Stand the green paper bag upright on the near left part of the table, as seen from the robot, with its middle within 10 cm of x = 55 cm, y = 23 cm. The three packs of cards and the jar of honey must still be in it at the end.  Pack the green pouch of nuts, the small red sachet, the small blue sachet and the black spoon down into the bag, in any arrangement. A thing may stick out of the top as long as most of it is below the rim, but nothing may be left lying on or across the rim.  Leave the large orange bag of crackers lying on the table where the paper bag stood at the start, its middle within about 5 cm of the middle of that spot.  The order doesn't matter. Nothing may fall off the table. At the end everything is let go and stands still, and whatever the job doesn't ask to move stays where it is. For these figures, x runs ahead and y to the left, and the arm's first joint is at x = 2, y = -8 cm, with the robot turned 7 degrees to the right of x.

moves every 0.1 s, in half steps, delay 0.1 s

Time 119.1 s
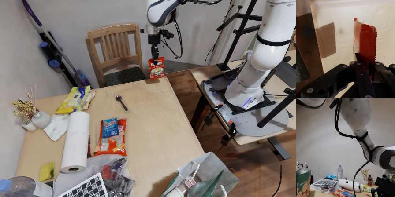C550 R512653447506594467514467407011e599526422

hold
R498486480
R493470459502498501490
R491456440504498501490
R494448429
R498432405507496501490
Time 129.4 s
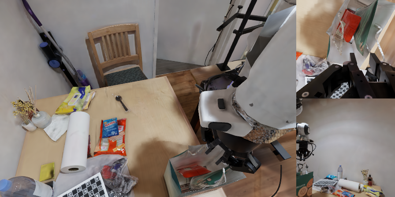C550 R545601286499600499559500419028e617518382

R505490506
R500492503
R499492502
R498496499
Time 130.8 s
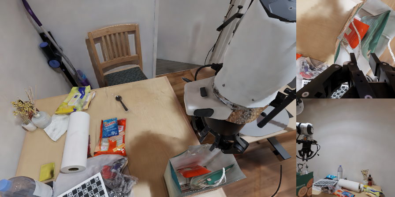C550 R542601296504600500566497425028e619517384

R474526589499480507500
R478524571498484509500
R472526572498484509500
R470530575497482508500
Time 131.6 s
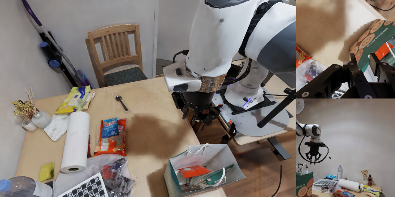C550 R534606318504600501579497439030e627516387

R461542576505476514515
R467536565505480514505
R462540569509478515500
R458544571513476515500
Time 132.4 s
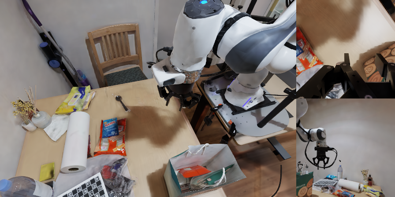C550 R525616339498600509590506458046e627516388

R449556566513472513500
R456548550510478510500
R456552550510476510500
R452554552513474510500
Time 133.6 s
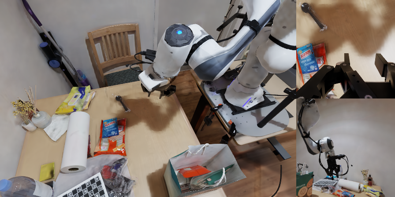C550 R507634366486595527598517491046e614518392

R441570537514468505500
R450560525509474505500
R447564520510474503500
R438566518510472503500
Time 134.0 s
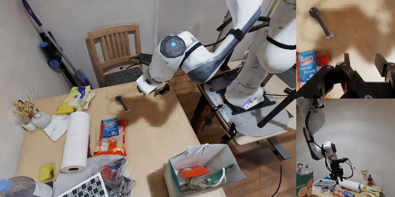C550 R502641373483593532598518502046e608519394

R431574520512470504500
R443564509508476503500
R441572505509476502500
R435574503509474502500
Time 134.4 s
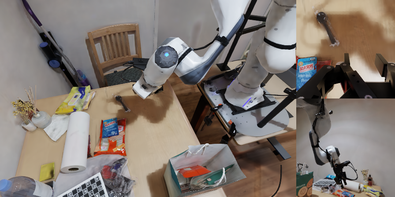C550 R495648380479590538598517514046e599523396

R428580505512470501500
R440572496509476502500
R440578496510476500500
R438582495510474500500
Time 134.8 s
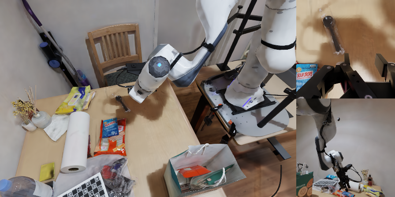C550 R488655385476587542596514525046e590528397

R432586500513472500500
R445574493510476500500
R441578495511476499500
R440580496512474497500
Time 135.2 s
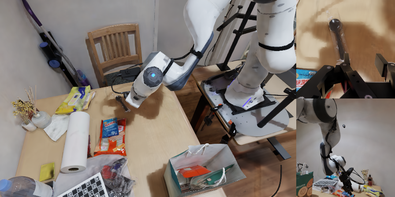C550 R480664389473584547593511534046e581534397

R436584501515472497500
R444578497512476497500
R451574495512478497500
R456566491511478499500
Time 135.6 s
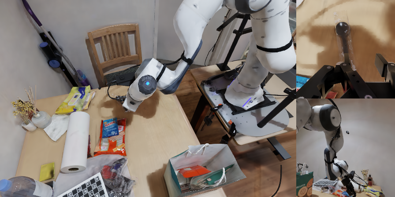C550 R473672393470581550590507543046e574541397

R460560489511480499500
R467554487510482497500
R473550486508484499500
R477544484507486498500
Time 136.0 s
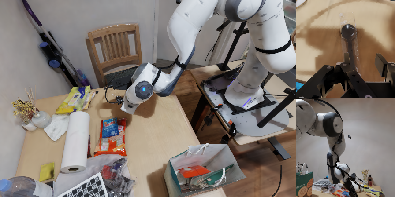C550 R468677395467579552587504549046e570546397

R482542484507486498500
R483540482507488498500
R485538483506488499500
R485540483506488499500
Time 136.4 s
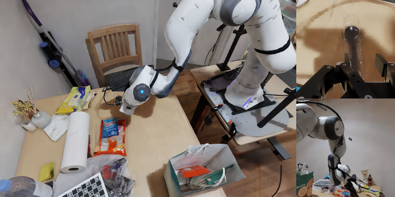C550 R465680396466578553586502551046e567550396

R489536481506488499500
R493532479504490498500
R497528478503490500500
R498526476503492500500
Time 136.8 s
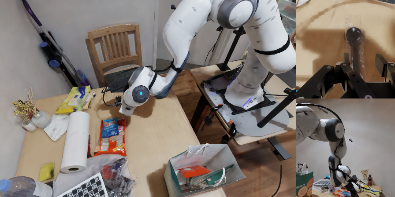C550 R464681397466577554585501553046e566551396

R501526476501492498500
R501526476501492498500
R502524478500492500500
R500518487
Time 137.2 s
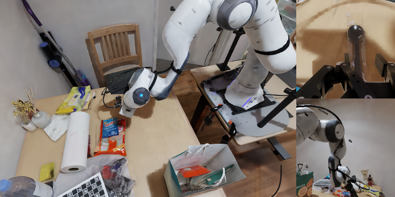C550 R464683395465577554584500555046e566552395

R498510493
R497502498
hold
hold
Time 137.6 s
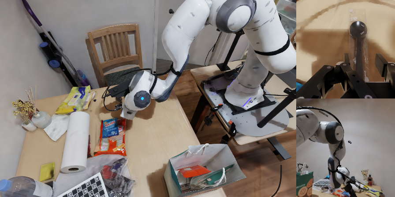C550 R464684394464576554583499556046e565553394

hold
hold
R504498501
R504498501
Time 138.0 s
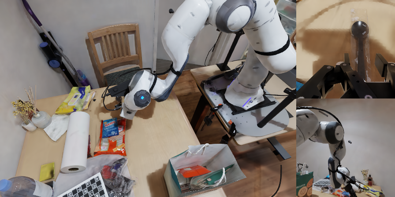C550 R463685394464577553583501556046e565553394

R506498502
R506498502
R506498502
R506498502
R506498499
R506498499
R506498499
R504498498
R503496500
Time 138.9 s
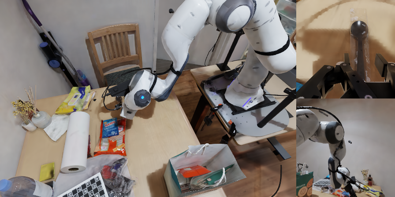C550 R463685394464577553583501556046e565553395

hold
hold
hold
hold
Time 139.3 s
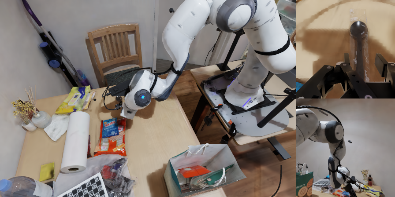C550 R464684394464577553583501556046e565553395

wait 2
R499518502500502500500
R495536506500504500500
R494550508
R491560508
R485556509
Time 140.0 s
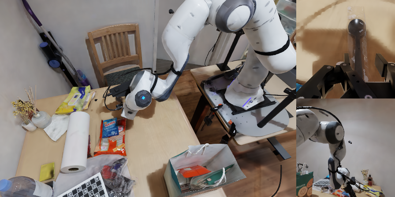C550 R465688395465577553583500555046e564554395

R478550508
R472540506
R471534508
R472530506
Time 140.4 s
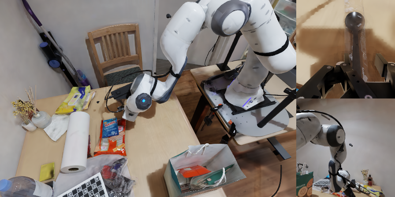C550 R466692396465577553584500555046e563557395

R472526506
R472526506502500501460
R472526506502500501460
R474526508502500501460
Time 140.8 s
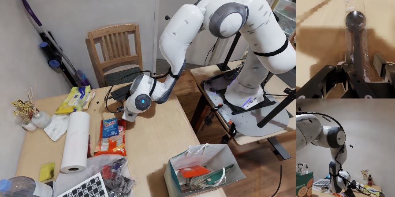C550 R465694396465577553584500554038e562559395

R477524507502500501468
R479524507502500501478
R482524507502500501488
R484502505502500501488
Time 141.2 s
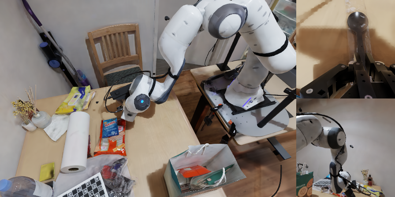C550 R464694397465577553584500554013e562559395

R482482507502500501488
R491440498
R500400490
R513392483
R532400479
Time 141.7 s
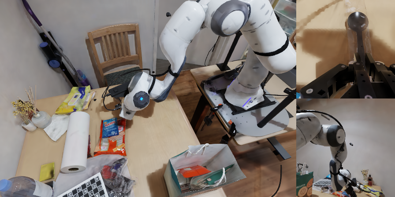C550 R461685395462576552584504555013e565554395

R543416480503500492490
R551430484505502491490
R541456493506502492490
R529476502506502492490
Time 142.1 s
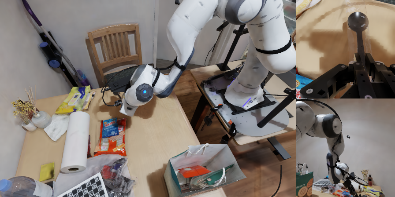C550 R465673391462577551583504555013e570546395

R520494510506502492490
R512504514506504492490
R500500500500500500490
R500500500
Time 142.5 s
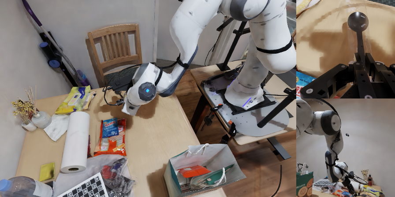C550 R467672391462577552583504555013e572544394

hold
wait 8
R519462482490512503490
R539424459478524506490
R558388441469534507490
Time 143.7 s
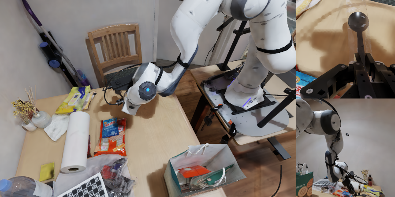C550 R468670390463578550585508552013e575541394

R573364432464540507490
R583358433465542506490
R588362439466544504490
R591368444469546501490
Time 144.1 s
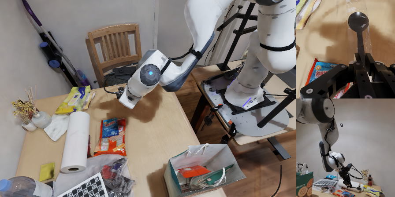C550 R475650378467585540593521531013e587530394

R592372447470548500490
R591374444470548497490
R590374443470548497490
R588376442471548495490
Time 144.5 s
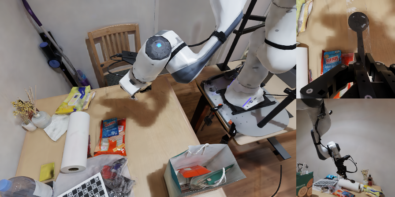C550 R484632370472590533596526508013e600522393

R588376439472548494490
R587382433473548492490
R585388427472548491490
R581396416473548489490
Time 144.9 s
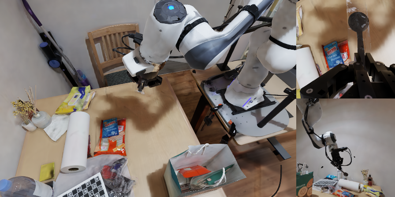C550 R495614362479594525594526480013e614517392

R580402407471548488490
R574420405475542486490
R568436406478536486490
R564446408481532485490
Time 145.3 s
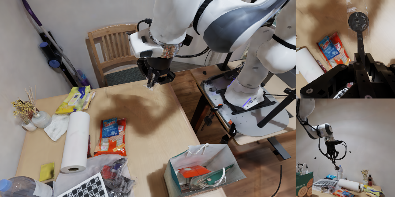C550 R505600351485597517587521455013e623516391

R549462427485522486490
R549468424485522486490
R553470419484524485490
R558468409482528484490
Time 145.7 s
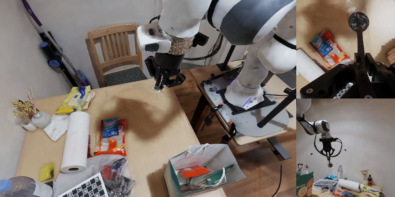C550 R513594340489599511578515439013e626516390

R550472422487520485490
R551472418487520485490
R553474415485524483490
R558474406483526482490
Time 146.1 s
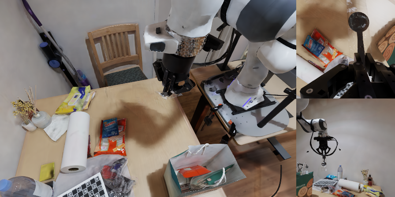C550 R519591331493600506569509429013e626516389

R557478397485530486490
R555480393489530489490
R552484394490530490490
R549492391491532493490
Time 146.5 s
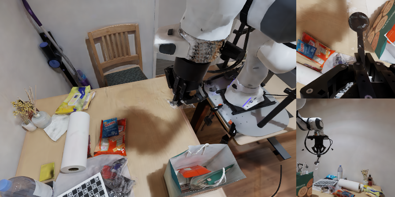C550 R525589318493600502556505417013e627516388

R544498388491534495490
R536502391491532495490
R529510391490532500490
R522516390492536501490
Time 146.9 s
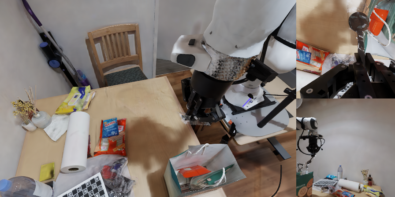C550 R532590305492600500539503408013e626516386

R515516405492530501490
R513538419493522499490
R508558431492514501490
R505570441494510501490
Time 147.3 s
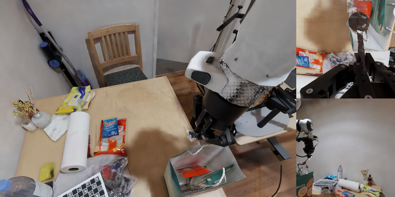C550 R535594295488599498524501403013e623517385

R505588458496504502490
R506596472
R506600482497498500490
R507578485
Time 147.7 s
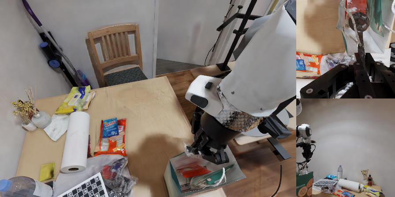C550 R534607292485599497521500402013e620518383

R507578485497496500490
R507580485498496503490
R508586486
R508576486
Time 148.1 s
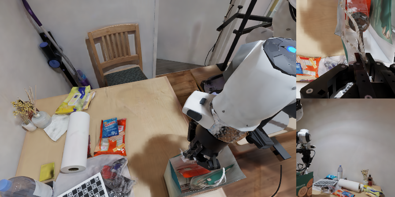C550 R534618292483598496521500402013e617518383

R508568486497498500490
R504558485
R504552485
R504546485498496499490
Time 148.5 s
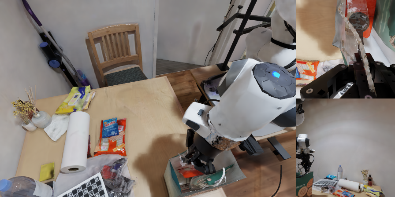C550 R535628292481598496521500402013e614519382

R504538485
R502532484498498499490
R501526486
R501524486
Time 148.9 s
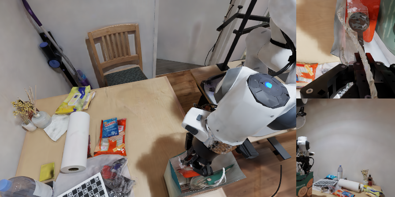C550 R535633292480598495522500402013e612520382

R501522486
R501524486498498499490
R501520486
R503514487
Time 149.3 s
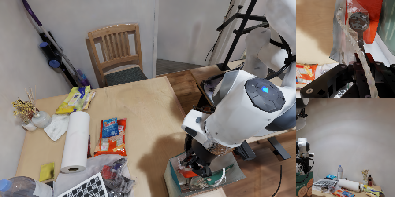C550 R535637292479598495521500402013e610520381

R503508487
R504504485
R502504484
R502504484
R501504486
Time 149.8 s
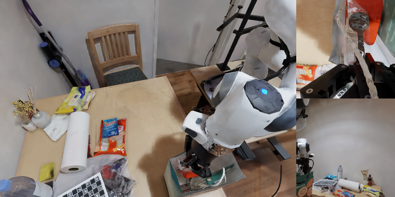C550 R535637292480598495522499402013e610521381

R500502487
R497500490
R496498492
R496498495
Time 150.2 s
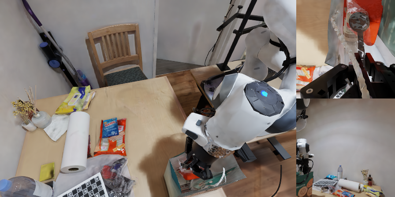C550 R535638291480598494522499403013e609521381

hold
hold
hold
hold
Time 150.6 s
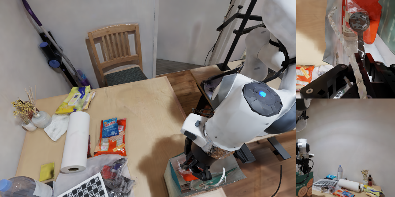C550 R535638290480598494522498402013e608521381

hold
R502500504
R502500504
R501500506
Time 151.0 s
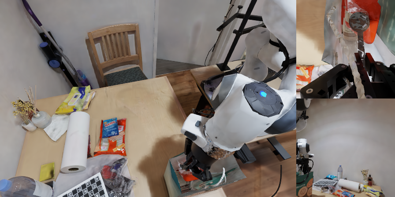C550 R535638290480598494522498403013e608521380

R501500506503500500514
R501500506503500500514
R500452503502500501514
R499404502
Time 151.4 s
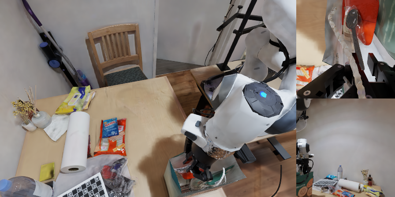C550 R535637290481598495522499402027e610521381

R501360506
R506334512
R511350551502492494500
R510378589505488486500
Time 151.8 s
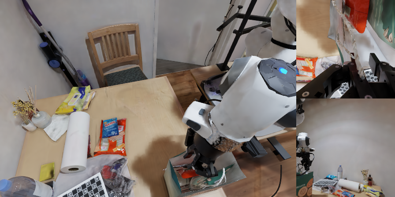C550 R534617290481598495522499402027e617518383

R503430614506484482500
R496470619506484482500
R497498614505486481500
R503512584504490485500
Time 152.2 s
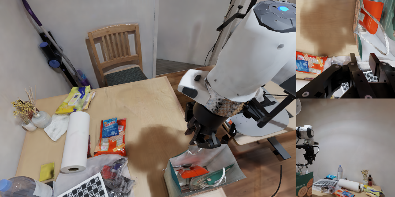C550 R533608306490599498529501404027e625516386

R502520582503490487474
R499522583501488486473
R496524596502488484477
R497518579500490487487
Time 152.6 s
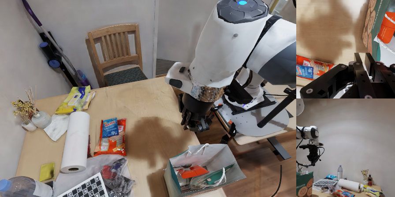C550 R531610315496600501533502406008e625516387

R491524577498496493500
R488530574
R483538583496502502500
R487532569495502504500
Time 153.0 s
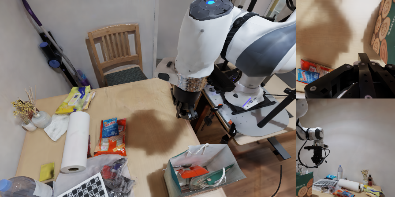C550 R529614326501600502535502406000e624516389

R478536567495504506500
R474540566494504508500
R466546573494504508500
R472538559495502506500
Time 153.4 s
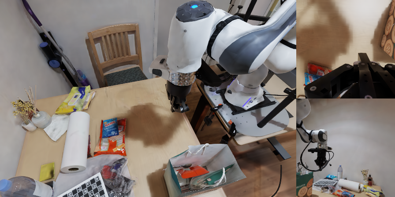C550 R524620337501600502532501405000e624516390

R466542557495502506500
R457548555497504508500
R448558561495504509500
R455552551497502508500
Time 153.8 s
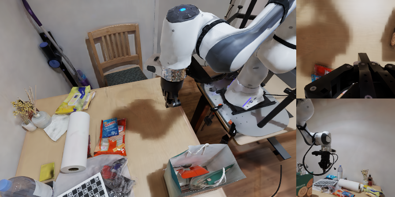C550 R521624344501600501530501405000e622516391

R449556546497502508500
R441558540497502508500
R432564538497502508500
R444552530498502506500
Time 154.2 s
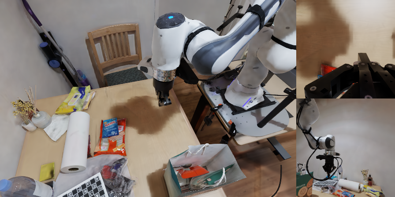C550 R513633352499600501527501404000e615517392

R434554520498502506500
R423552508498502506500
R410558501497504508500
R424548500495506506500
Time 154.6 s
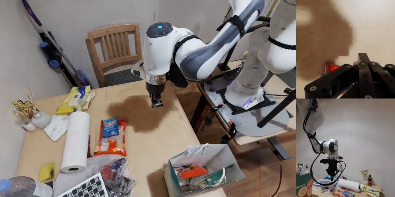C550 R507639354498600501527502404000e607520392

R421552491495508506500
R417552483498508506500
R407554476498508506500
R422544477498508506500
